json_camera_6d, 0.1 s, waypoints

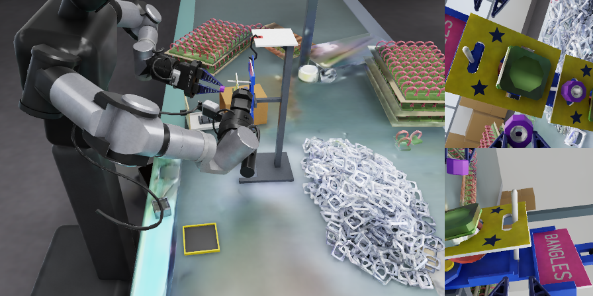R 66 -167 1151, 8 -62 78, 10 -77 -63, 16. L -12 -195 1265, 90 36 -27, -26 91 32, 19. Camera 962, -1 -78 -63
{"right": {"position": [0.066, -0.167, 1.151], "rotation": [-0.991, -0.133, -0.002, 0.105, -0.771, -0.628], "gripper": 0.016}, "left": {"position": [-0.012, -0.195, 1.265], "rotation": [-0.358, 0.219, -0.908, -0.264, 0.909, 0.324], "gripper": 0.019}}

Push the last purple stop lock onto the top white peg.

{"right": {"position": [0.067, -0.166, 1.151], "rotation": [-0.991, -0.132, -0.005, 0.106, -0.778, -0.619], "gripper": 0.015}, "left": {"position": [-0.015, -0.200, 1.229], "rotation": [-0.307, 0.181, -0.934, -0.176, 0.954, 0.243], "gripper": 0.005}}
